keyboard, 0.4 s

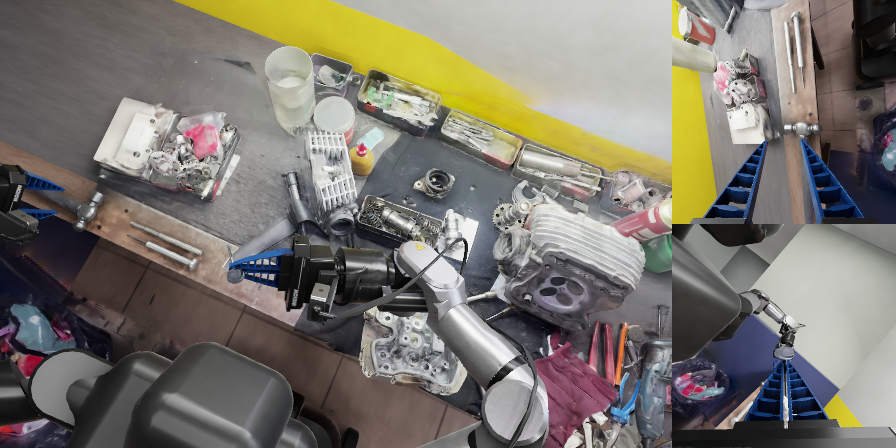R -149 732 144, -97 -23 0, 16 -67 73, 4. L -531 868 300, 48 84 25, -44 48 -76, 45. Camera 1004, 0 96 28, 100 0 0

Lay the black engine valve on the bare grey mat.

R> x4 L> d154 r52 w3 i4 e8 l13
